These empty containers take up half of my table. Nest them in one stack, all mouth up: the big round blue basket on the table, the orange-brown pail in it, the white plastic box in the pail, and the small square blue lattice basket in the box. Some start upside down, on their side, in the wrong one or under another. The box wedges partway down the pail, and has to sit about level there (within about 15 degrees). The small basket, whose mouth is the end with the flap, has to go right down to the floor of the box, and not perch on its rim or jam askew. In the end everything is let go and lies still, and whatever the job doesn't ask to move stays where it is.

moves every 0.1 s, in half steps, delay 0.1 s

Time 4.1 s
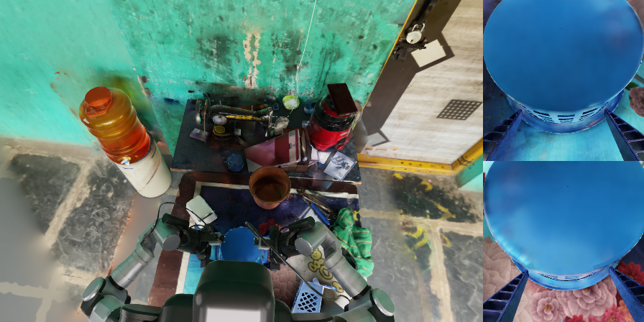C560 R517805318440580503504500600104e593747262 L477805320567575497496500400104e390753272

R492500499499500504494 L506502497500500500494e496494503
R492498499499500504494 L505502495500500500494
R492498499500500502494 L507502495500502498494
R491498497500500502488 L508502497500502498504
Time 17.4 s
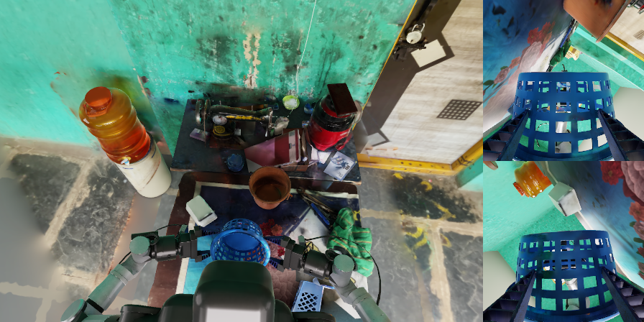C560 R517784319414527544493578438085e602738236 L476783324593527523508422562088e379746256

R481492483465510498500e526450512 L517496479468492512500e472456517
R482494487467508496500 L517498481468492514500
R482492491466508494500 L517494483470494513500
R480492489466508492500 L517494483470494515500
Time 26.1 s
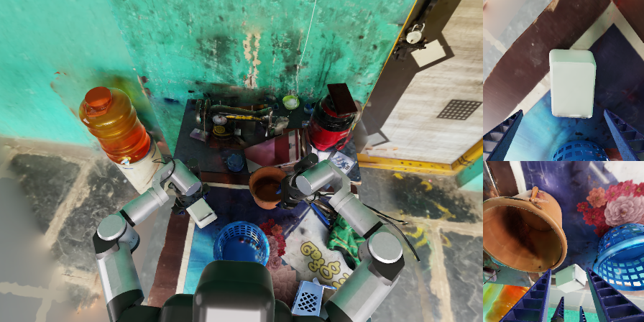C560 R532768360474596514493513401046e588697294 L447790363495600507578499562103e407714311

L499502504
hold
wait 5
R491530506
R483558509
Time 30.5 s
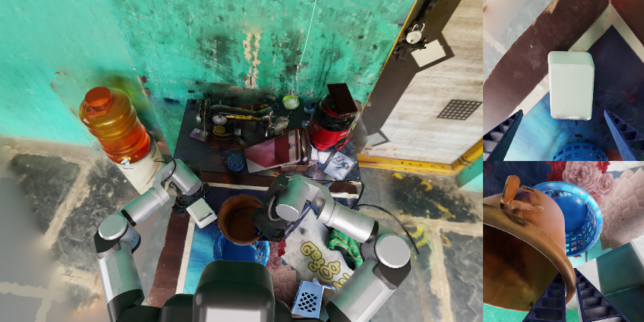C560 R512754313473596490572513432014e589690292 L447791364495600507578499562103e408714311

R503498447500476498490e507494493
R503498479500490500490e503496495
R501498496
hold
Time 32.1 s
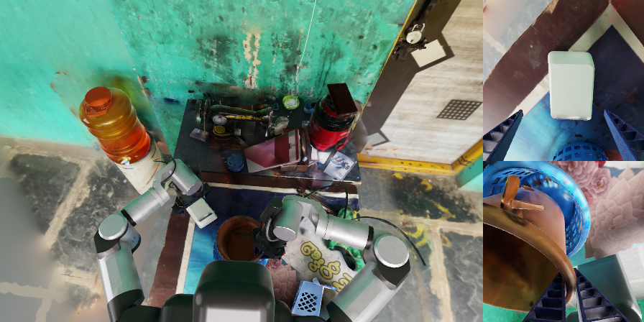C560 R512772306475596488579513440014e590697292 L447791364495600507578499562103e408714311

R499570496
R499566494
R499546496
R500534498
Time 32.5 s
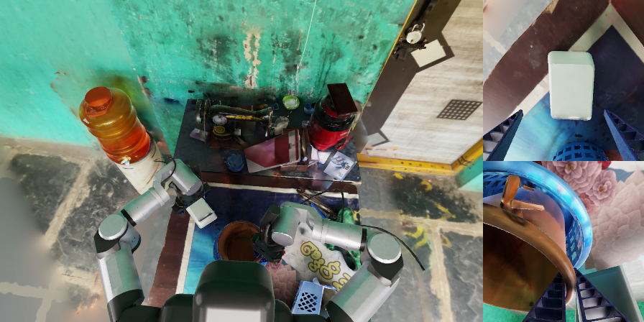C560 R512784305475596488579513440014e590702292 L447791364495600507578499562103e408714311

R500528500
R500524498
R498514498
R500506498
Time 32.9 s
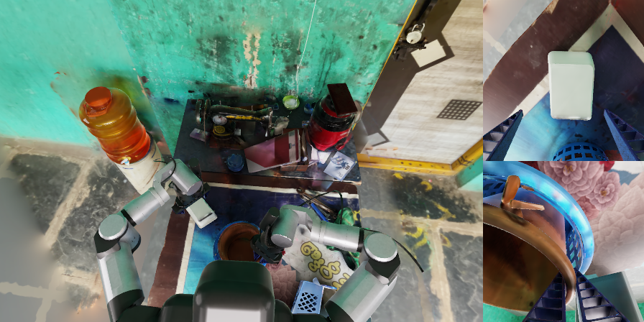C560 R512789305475596487579513440014e590705293 L447791364495600507578499562103e408714311

R500502500502500500518
R500500500502500500518
R500500500500500498515
hold
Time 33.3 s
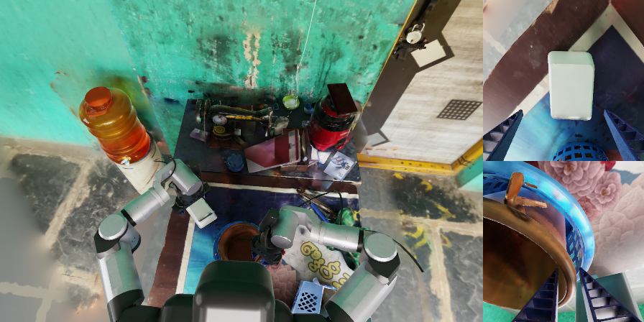C560 R512789305475596488579513440030e590705293 L447791364495600507578499562103e408714311

hold
hold
hold
R511462502
R520424509
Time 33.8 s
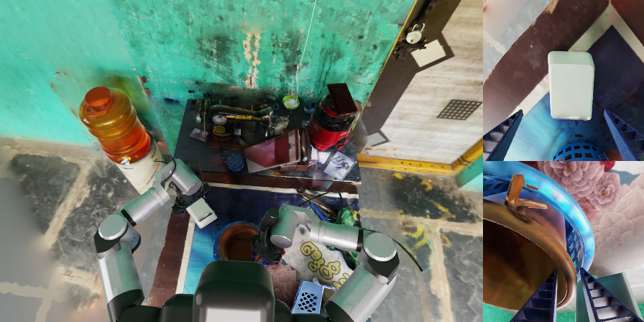C560 R513786305476596487579511440031e590703292 L447791364495600507578499562103e408714311

R522404521
R521406519
R513444514
R503482508
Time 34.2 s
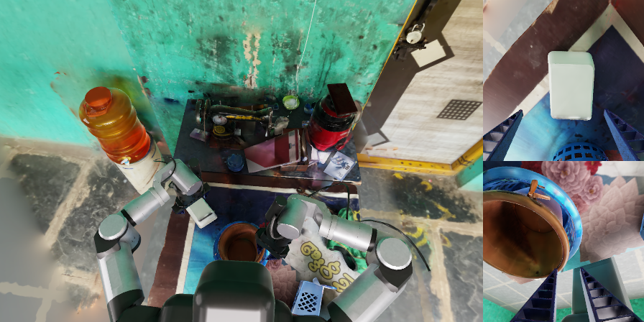C560 R517770308476596488579512440031e592696290 L447791364495600507578499562103e408714311

hold
hold
L514514498510500508500
L528530495519502517500
L531554493517506515500
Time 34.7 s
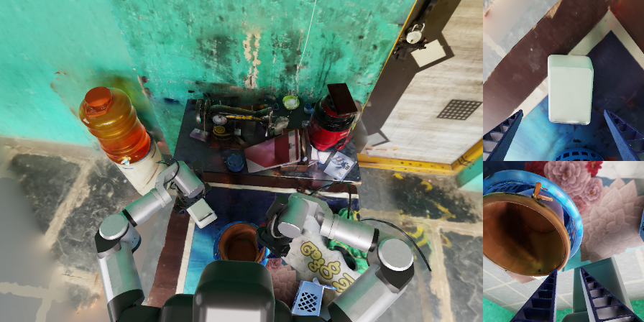C560 R517770308476596488579512440031e593695289 L449793364489598515578499563103e409715311

L516568497512504512500
L502548500507500507500
L498534500
L493534507
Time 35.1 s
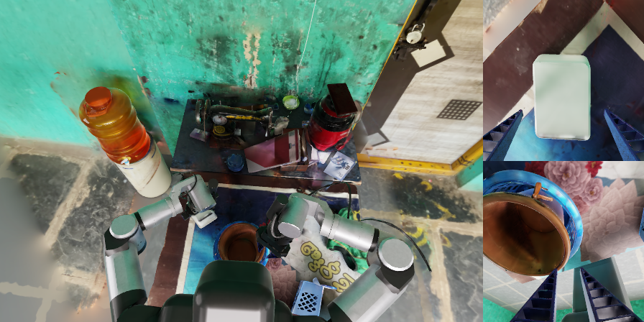C560 R517770308476596488579512440031e593695289 L451803365484596522578499562103e412720312

L492536503
L494528503
L496514501
L498506498
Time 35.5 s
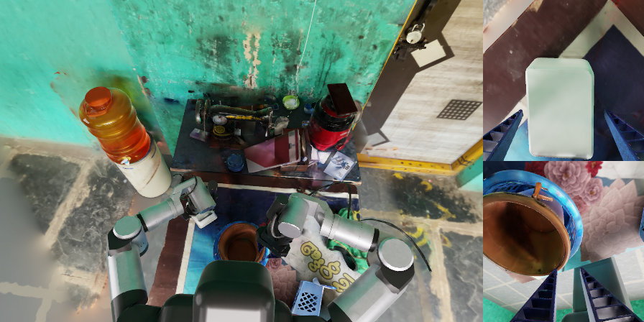C560 R517770308476596488579512440031e593695289 L450808365484596521578499562103e413722311

L498502498498500500460
L498502498498500500460
L500500498500500500460
L500500500500502500460
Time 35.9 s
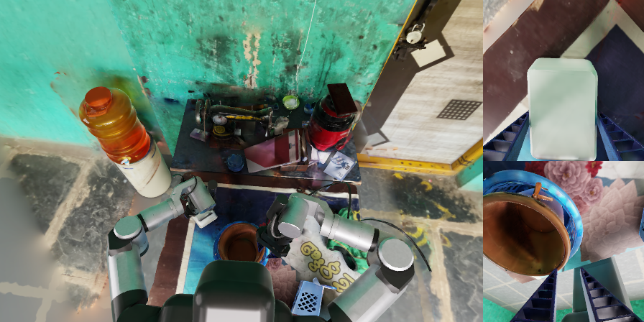C560 R517770308476596488579512440031e593695289 L450808365484596521578500562080e413722311

L498500500500500500460
L498500500500500500460
L500468500
L504436499
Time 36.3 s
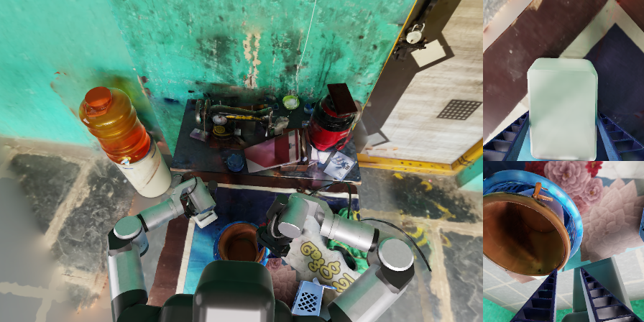C560 R517770308476596488579512440031e593695289 L450807364484597520579501562080e413721312

L511414504
L513416504e494474503
L507450503e498490500
L507482503
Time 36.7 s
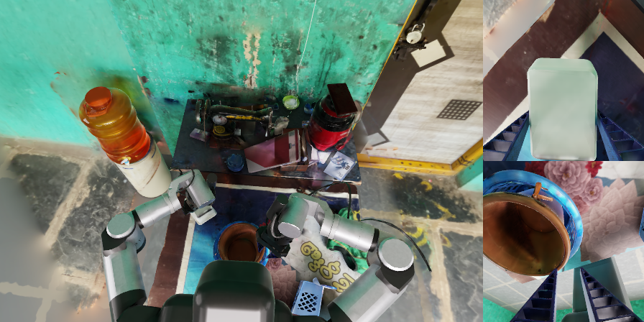C560 R517770308476596488579512440031e593695289 L451793365484597521579500562080e411716312

hold
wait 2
R504490510496510511500 L506480499494494487490
R507480517491520520500 L514462498485488472490
R510478525490526522500 L513454502484484468490
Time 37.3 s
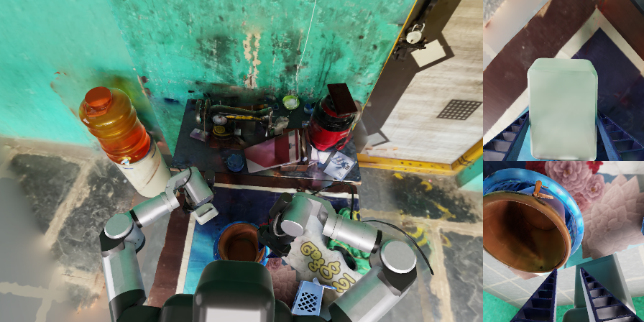C560 R518767309468594487574516435031e595695286 L453789364493599515576496565080e410715312

R506478525490524524500 L518458499482484469490
R505478528490524524500 L522460496482486469490
R503480530490526522500 L524460498482486469490
R501482530490526522500 L524462496482486467490
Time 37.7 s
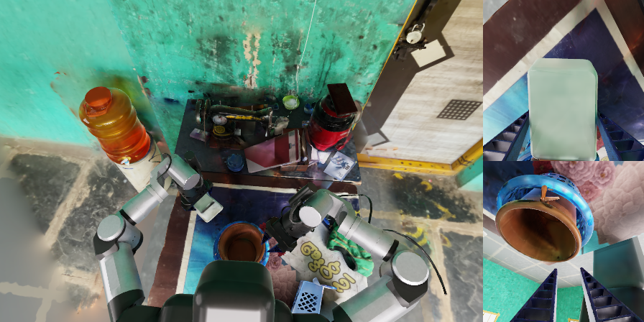C560 R518762313451586486559521422031e600696280 L458781363515599502567489573080e408714311

R499482531490526524500 L528464495482484467490
R497482531490526524496 L530466495482484469490
R495484531490524522500 L532466495482486469490
R495486531490524522500 L533466492482486467490
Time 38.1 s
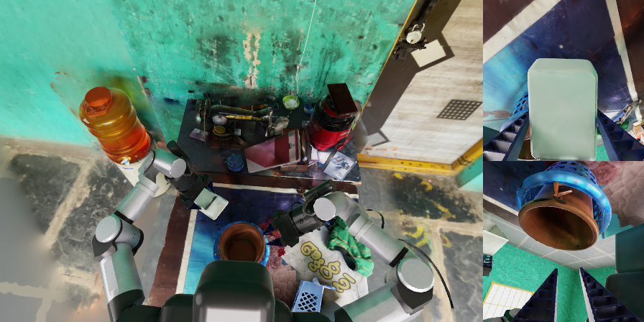C560 R517758319435575490541524412028e603698276 L464773361538592492556484581080e408714311

R496486533490526522500 L533468492482486467490
R494488534490526522500 L535470494482486469490
R491488532490524522500 L537470494482486469490
R491488532490524522500 L537468492482486467490
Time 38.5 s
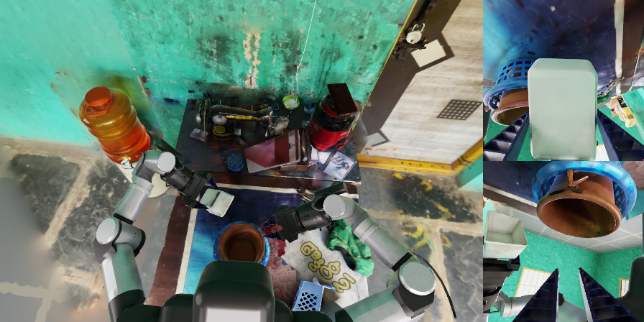C560 R515754325422562497521522405028e604701273 L471767360559580486544484589080e408717311

R491490532490524522500 L537470492482486467490
R489492530490524522500 L537470494482486467490
R489492530488524524500 L539470493482486467490
R487492531488524524495 L540472495482486467490
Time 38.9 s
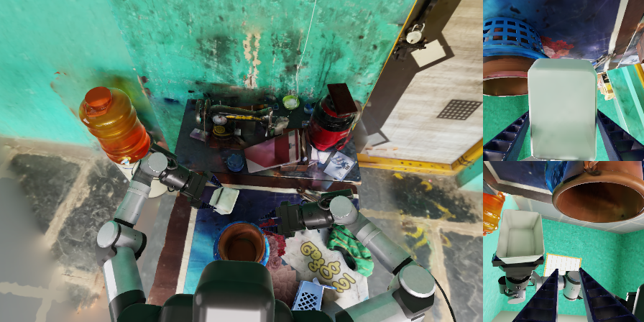C560 R513751331413548507501516401028e605704271 L478761358577561483531487594080e407722309

R487494531490524522495 L539472493482486467490
R491496518494514513500 L524484496488492480490
R492498514494512511500 L520486497491494483490
R491494520492516514500 L526480498488492480490
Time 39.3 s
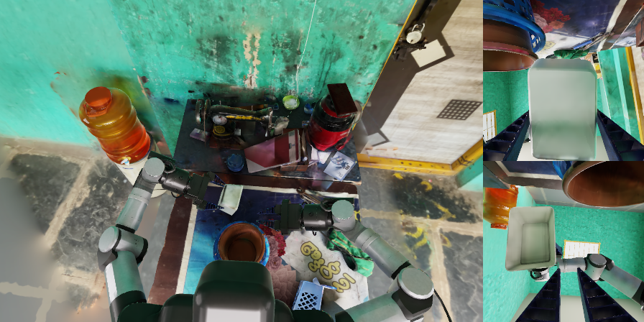C560 R511750336409538516486510401023e606708270 L484757357587546484522492597080e406728307

R491498516492514514500 L528482495488490480490
R493500509497508509500e501530492 L516490497494494487490
R495502507497506507500e500532490 L513490496496498489490
R494498511495508509500 L514488498496496489490
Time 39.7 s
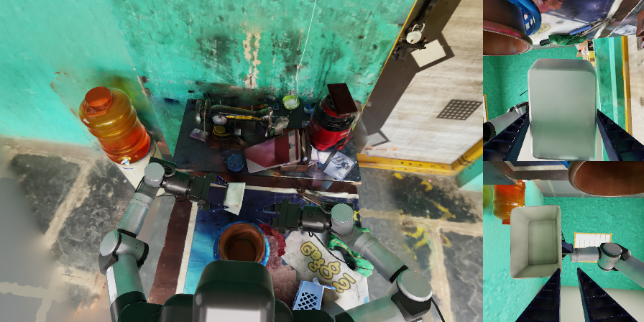C560 R510749339408532522479505402023e606712268 L488755357592536486517496598080e406732305

R494498511495508507500 L514488500494496489490
R495500507497506507500 L512488498494496491490
R495500507497506507500 L512490498496496490490
R495500507497506505500 L512492498496498490490
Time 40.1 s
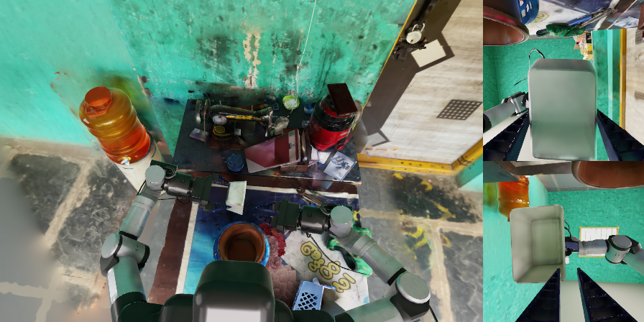C560 R509749341407528525474502403023e606715267 L490754356595530488514498599080e406735304

R495498507497506505500e498528490 L512490500496498490490
R497500505497504505500e496530490 L508490501497496492490
L504492499
L504494497
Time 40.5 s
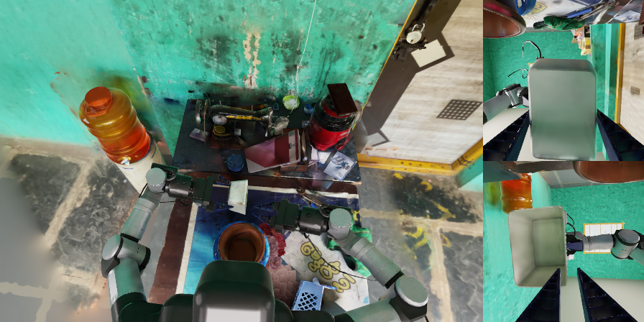C560 R508748341407526527472500404023e606719266 L492753356596525488512500599080e406736303

L500494502
L500496502
L500496502
L502494500
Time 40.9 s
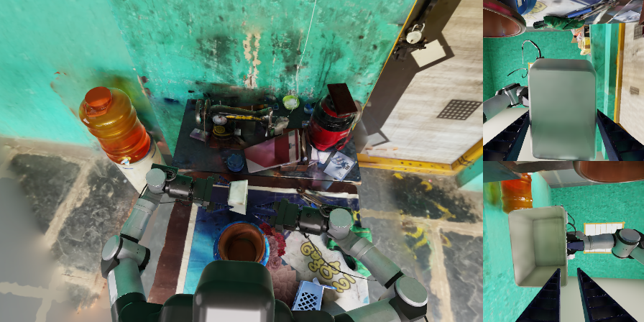C560 R508748341407526527472500404023e606719266 L492753356596525489512500599080e406737302

L502496500
hold
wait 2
R483506505
R469512509
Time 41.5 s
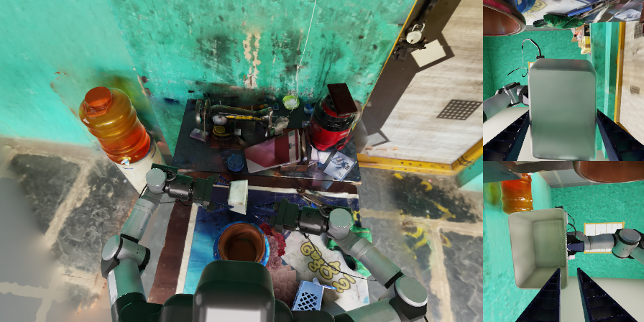C560 R507749342408526527471500404023e605720267 L492752356596525489512500599080e406737302

R465512508
R473510509
R479506506
R485504505
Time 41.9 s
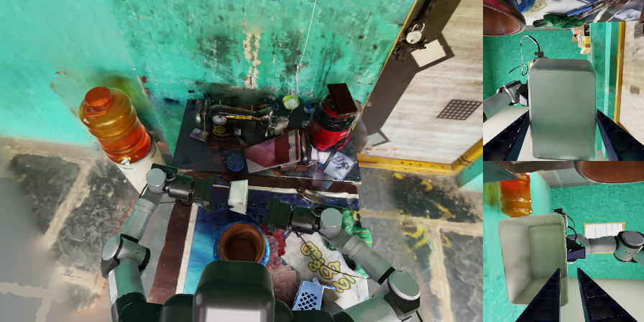C560 R501751343407526527472500404023e603722270 L492752356596525489512500599080e406737302

R487504504
R487504504
R487504504
R487504504
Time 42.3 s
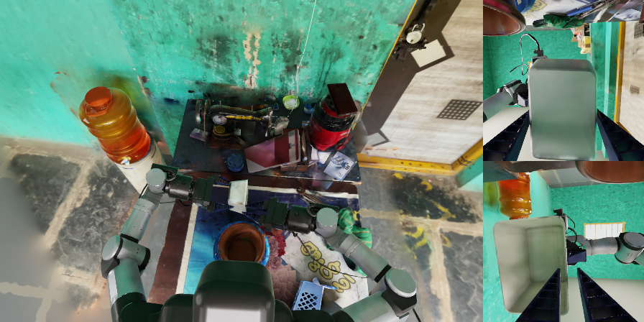C560 R498752344407526527472500404023e602723272 L492752356596525489512500599080e406737302

R489502504
R492500503
R496500503
hold
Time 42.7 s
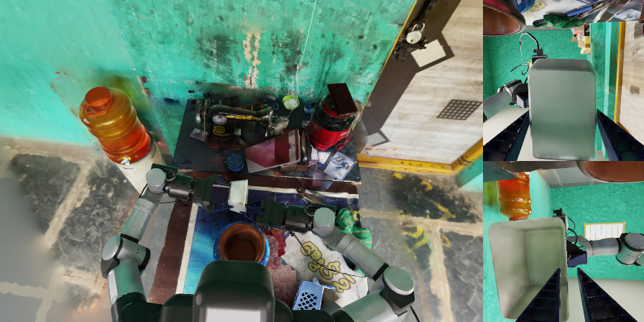C560 R497752344407526527472500404023e601724273 L492752356596525489512500599080e406737302

R500500502500498498476
R500500502500498498476
R500500500500500500490
hold
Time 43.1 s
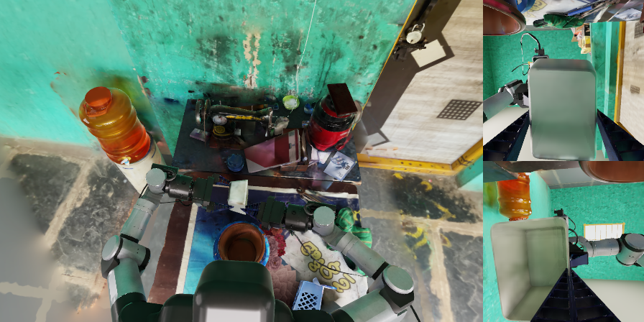C560 R497752345407527527472500404003e601723273 L492752356596525488512500599080e406737302

hold
hold
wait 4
L500500500500500500525
L500500500500500500525
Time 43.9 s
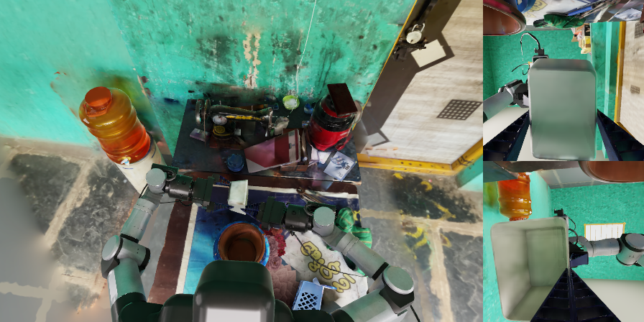C560 R497752345407527527472500404003e601723273 L492752356596525489512500599082e406737302

L500500500500500500521
R501496506 L499502496
R501496506 L499504496
R501496506 L499504496
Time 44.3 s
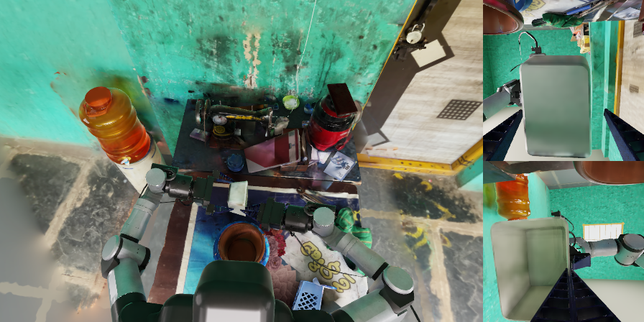C560 R497753344407527526472499404003e601723273 L492752356596524489511500599103e406737302

R501498504 L498502498
L470494503
L442488506
L429482512
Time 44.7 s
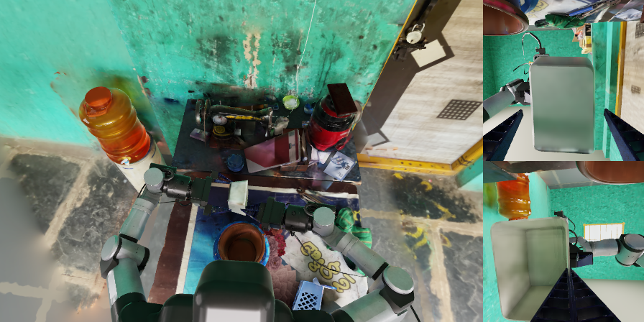C560 R497753344407527527472499404003e601723273 L486751356596525488512500599103e403736301

R503498495507494493498 L430484504500490500500
R507496491512488486498 L428486496500482500500
R510496490513484483498 L429492488500482500500
R510500488511484484498 L433492485500480500500
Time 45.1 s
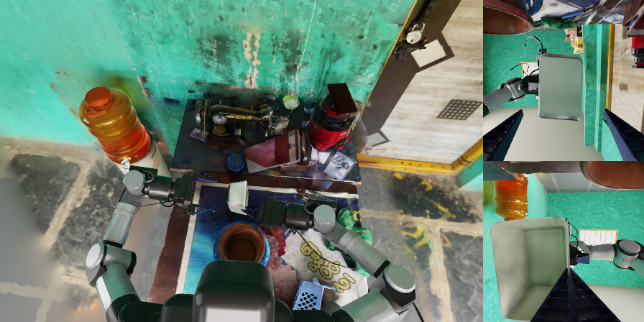C560 R498752343408532522479508402003e601720275 L472748356597525497503500600103e393735294

R510502488513486483498 L432494483500476500500
R510502488513486483498 L434496481500476500500
R509500484515482479498 L463498486500486500500
R511502484518480477498 L491500493
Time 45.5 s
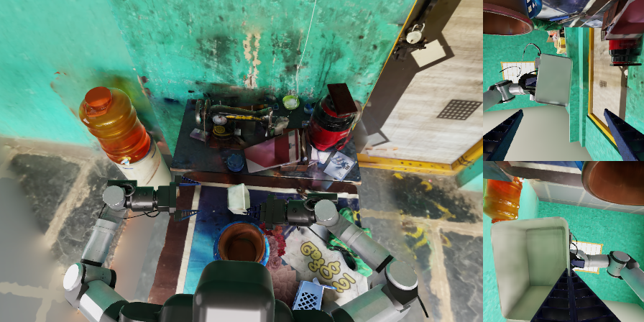C560 R500752340411542515493520402003e601715277 L460747353596525512487500599103e382736283

R513500483518478477498
R513504482518478477498
R511502482520478474498
R511504480520478474498
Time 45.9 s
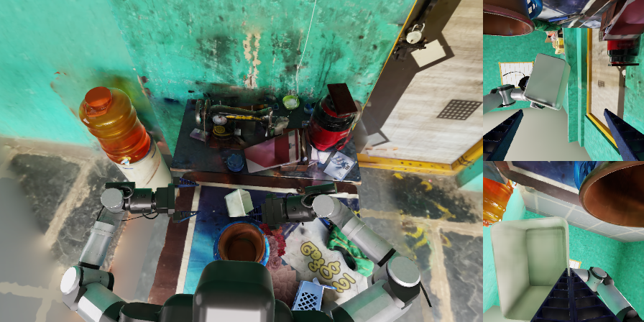C560 R502753337417556509512533406003e600709280 L460747353596525512488500599103e381736281

R509502480518478477498
R511506480518478477498
R508506478518478477498
R508506478518478475498
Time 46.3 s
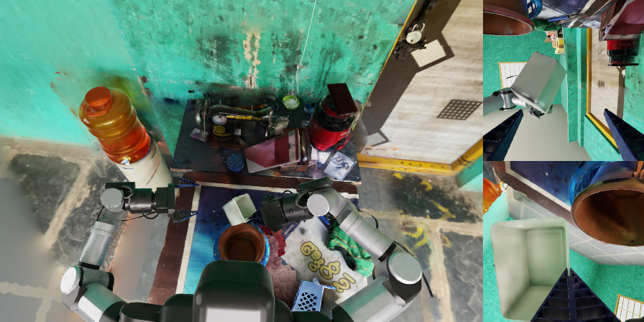C560 R504753333427568505533542415003e599703282 L460747353596525512487500599103e381736281

R508506478518478475498
R509506480518478477498
R509508480518478477498
R509508480518478477498
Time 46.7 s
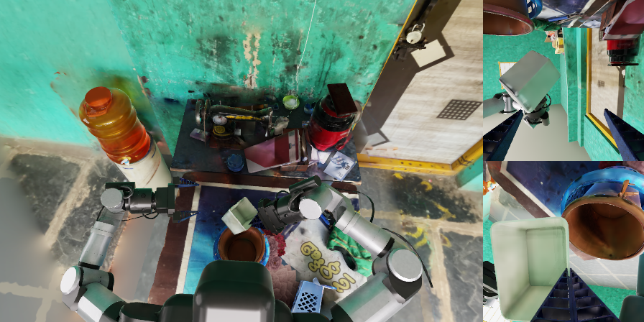C560 R506755330440580505553545428002e597699284 L460747353596525512487500599103e381736281

R506510479518478475498
R504510477518478475498
R502510477518476477498
R504512479518476477498
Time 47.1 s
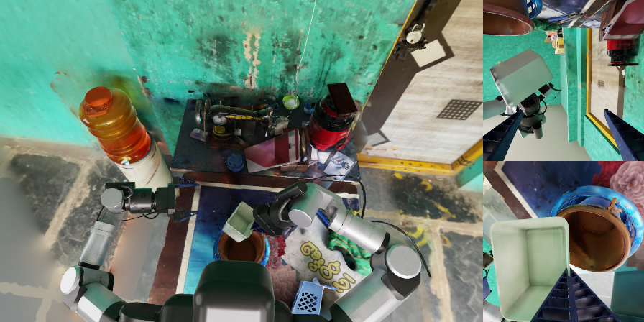C560 R507756326454588508572543445002e595695287 L460747353596525512487500599103e381736281

R505512481518478475498
R505512481518478475498
R503514479520478476498
R503514481518478477498
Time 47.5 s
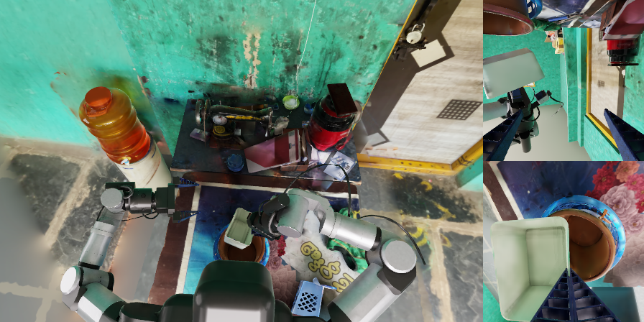C560 R508759323468593516586536463002e591692290 L460747353596525512487500599103e381736281

R501514482516478477498
R502512487515482479498
R502510487511486484498
R503506493507494491498
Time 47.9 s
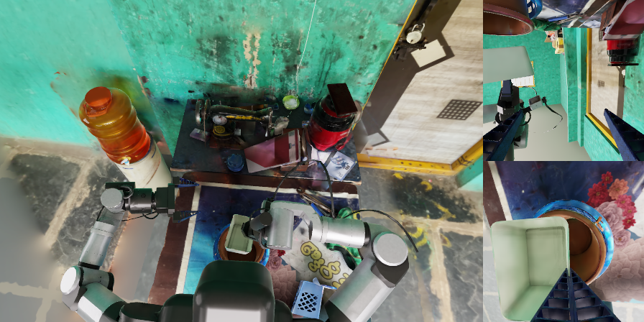C560 R508761320479595522594526478002e586690294 L460747353596525512487500599103e381736281

R503508493505494491498
R503510495508490488498
R501510492508488488498
R503508491508490486498
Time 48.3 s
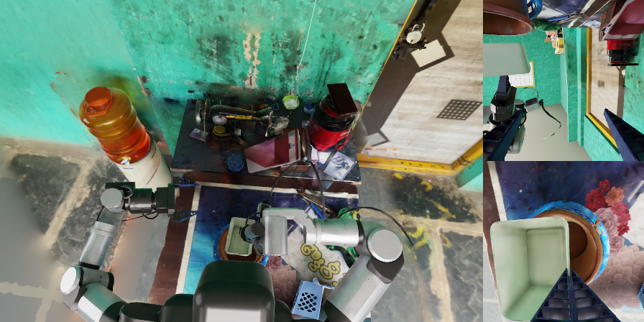C560 R507762319484595526597521485002e583689296 L460747353596525512487500599103e381736281

R503506495507494491498
R502504498
R504502499
hold
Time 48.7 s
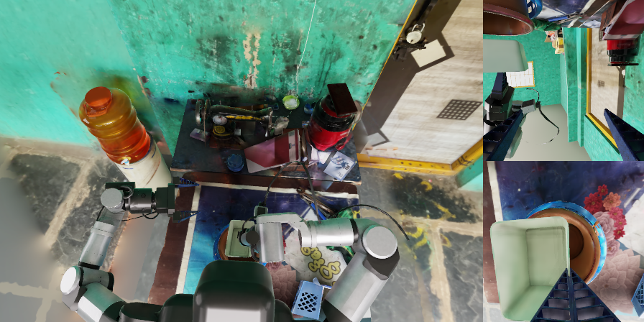C560 R507763318486595528598518488002e581689298 L460747353596525512487500599103e381736281

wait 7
R500530500
R502560500498500498498
R502578489493498497498
R499576492
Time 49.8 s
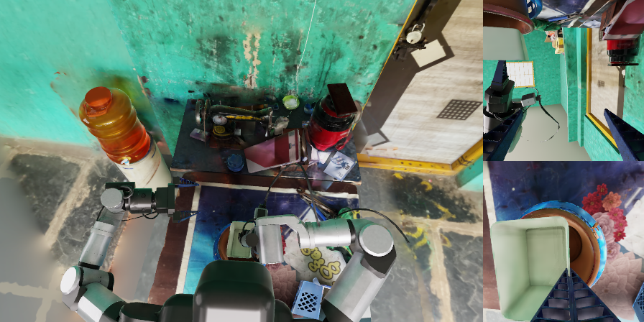C560 R508772319488595528598516489002e581694299 L460747353596525512487500599103e381736281

R497570494
R499558494
R499546496
R497526496
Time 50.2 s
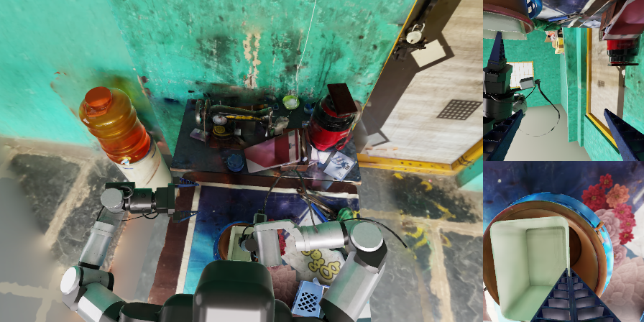C560 R508784318488595528598515489002e580700300 L460747353596525512487500599103e381736281

R497522496
R498524498
R499526496
R497520496
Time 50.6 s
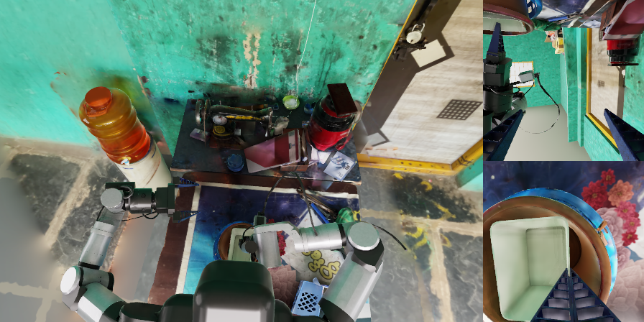C560 R509788318488595527598515489002e580703300 L460747353596525512487500599103e381736281

R495518497
R495512497
R498510498
R498512498
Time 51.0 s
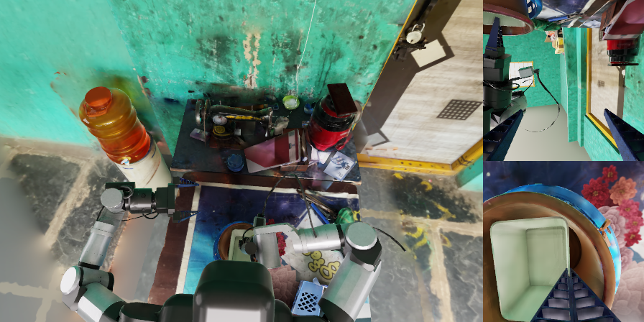C560 R508790318488595527598516489002e580705300 L460747353596525512487500599103e381736281

R497516496
R497514496
R497508496
R498504498
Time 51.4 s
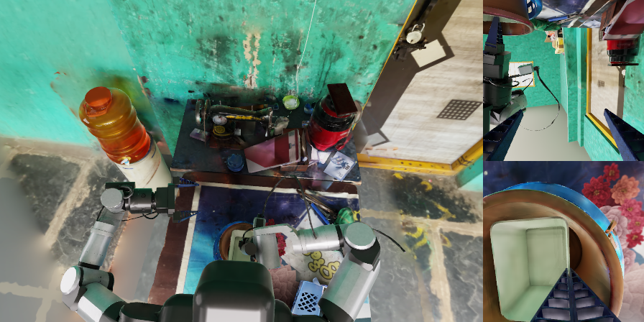C560 R508793318488595527598515489002e579706300 L460747353596525512487500599103e381736281

R498502498498502502514
R498502498498500502508
hold
R501502496
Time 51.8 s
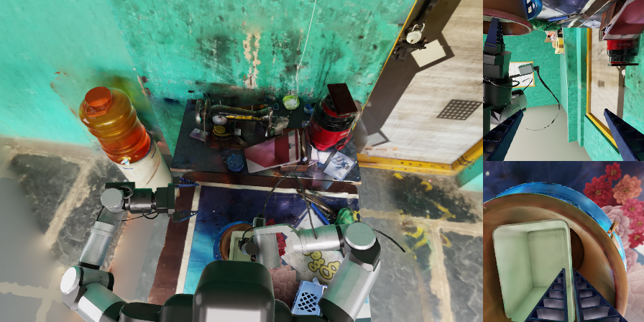C560 R508792318487595527598516489010e580706300 L460747353596525512487500599103e381736281

R501502496
hold
hold
hold
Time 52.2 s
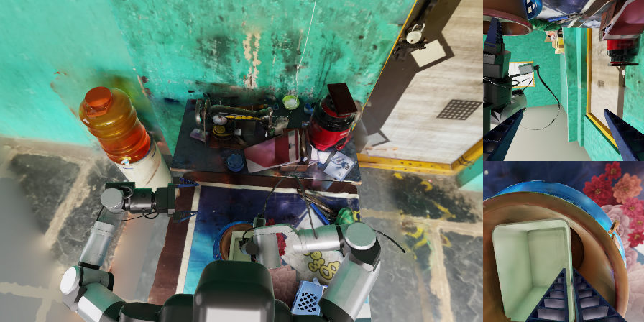C560 R508793318487595527598516488010e580707300 L460747353596525512487500599103e381736281

hold
hold
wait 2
R506458489
R510416478
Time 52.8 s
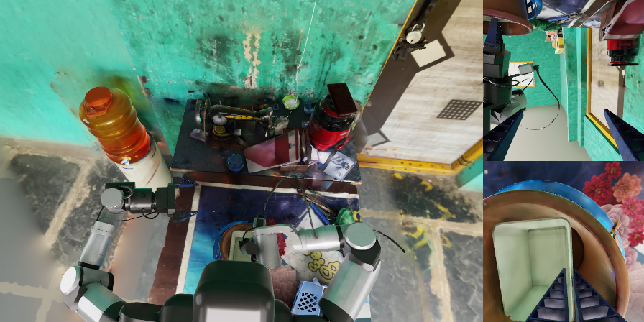C560 R509790316487596525598516488010e581704299 L460747353596525512487500599103e381736281

R521400478498502500500
R532406476490502502500
R548434482482504503500
R554456485478506504500
